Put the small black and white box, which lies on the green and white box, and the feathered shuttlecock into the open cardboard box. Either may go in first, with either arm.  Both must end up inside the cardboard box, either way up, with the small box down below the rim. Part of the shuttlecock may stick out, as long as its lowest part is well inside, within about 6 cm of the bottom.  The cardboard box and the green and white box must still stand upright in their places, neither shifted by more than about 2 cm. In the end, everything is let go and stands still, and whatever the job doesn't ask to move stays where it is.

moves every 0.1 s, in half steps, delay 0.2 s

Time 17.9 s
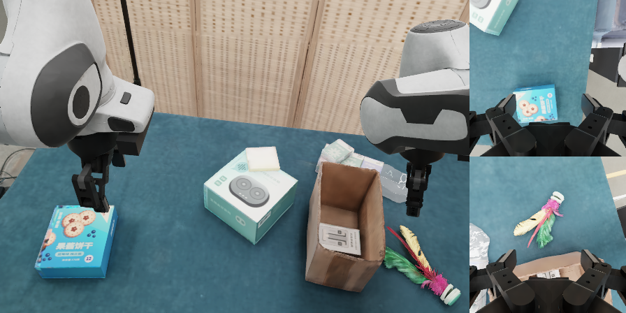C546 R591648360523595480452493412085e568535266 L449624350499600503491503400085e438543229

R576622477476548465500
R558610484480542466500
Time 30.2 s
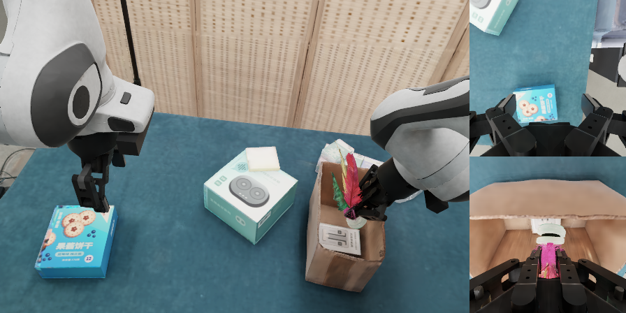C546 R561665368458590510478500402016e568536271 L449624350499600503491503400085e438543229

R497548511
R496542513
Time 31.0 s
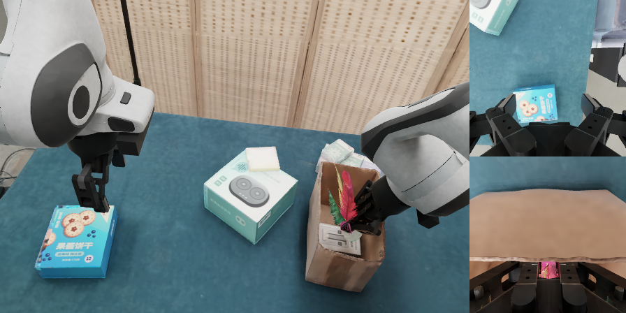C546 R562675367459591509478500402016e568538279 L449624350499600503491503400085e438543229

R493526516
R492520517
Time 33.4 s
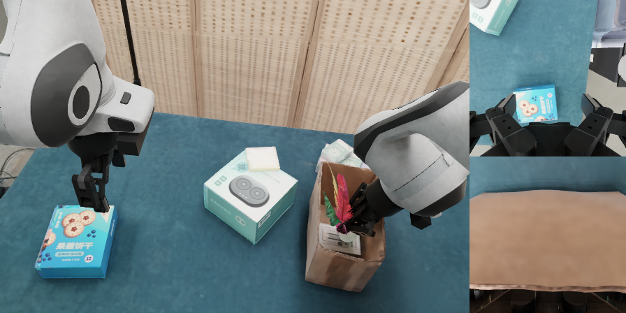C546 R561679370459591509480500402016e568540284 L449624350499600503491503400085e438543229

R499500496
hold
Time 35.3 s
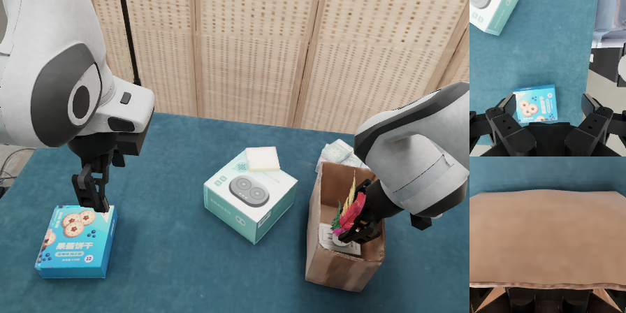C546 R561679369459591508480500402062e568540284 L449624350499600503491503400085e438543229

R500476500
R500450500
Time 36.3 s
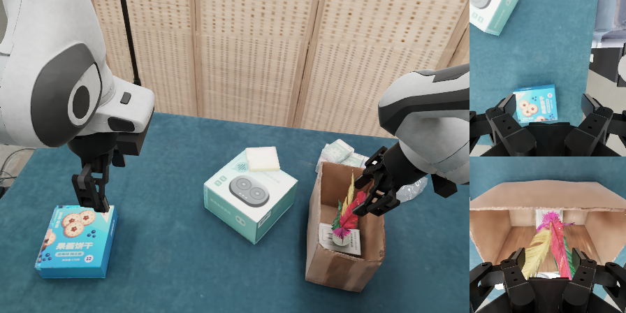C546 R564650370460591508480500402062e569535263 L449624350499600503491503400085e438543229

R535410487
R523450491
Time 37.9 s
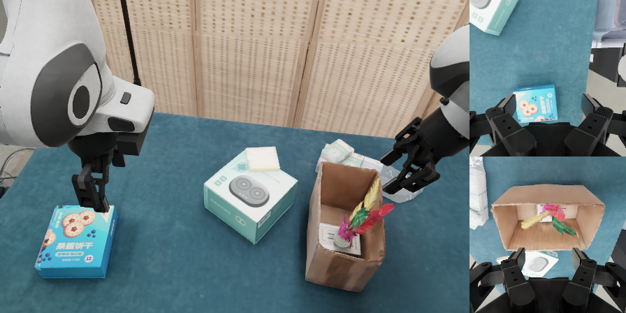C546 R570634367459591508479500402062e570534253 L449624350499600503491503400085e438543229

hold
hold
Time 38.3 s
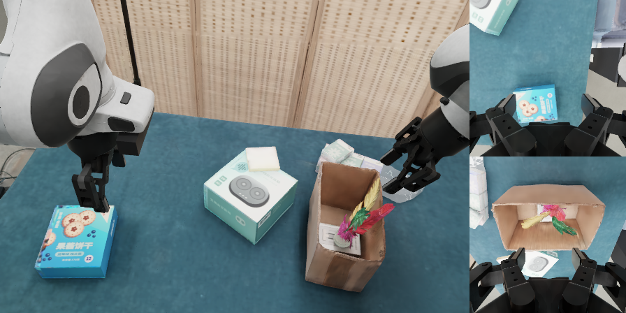C546 R570634367459591508480500402062e570534253 L449624350499600503491503400085e438543229

hold
hold
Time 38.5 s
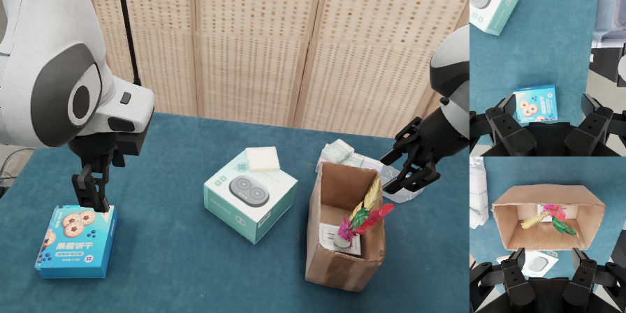C546 R570634367459591508480500402062e570534253 L449624350499600503491503400085e438543229

hold
hold
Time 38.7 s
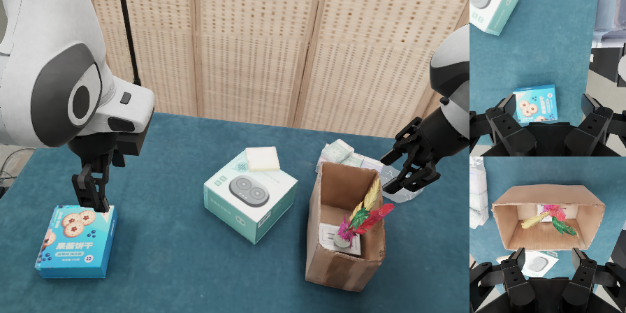C546 R570634367459591508480500402062e570534253 L449624350499600503491503400085e438543229

hold
hold
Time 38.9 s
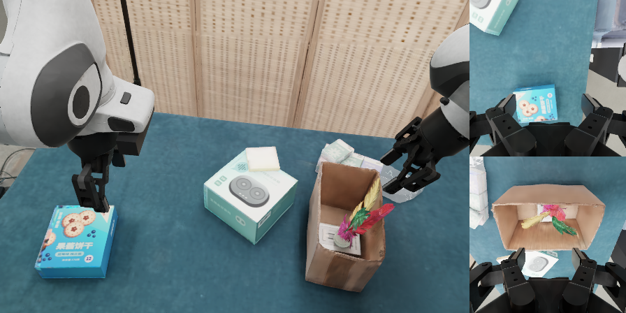C546 R570634367459591508480500402062e570534253 L449624350499600503491503400085e438543229

hold
hold
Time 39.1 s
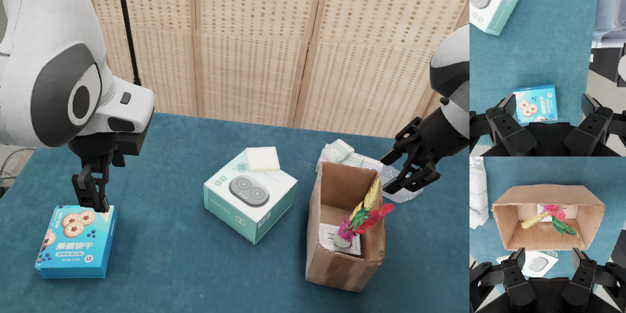C546 R570634367459591508480500402062e570534253 L449624350499600503491503400085e438543229

done
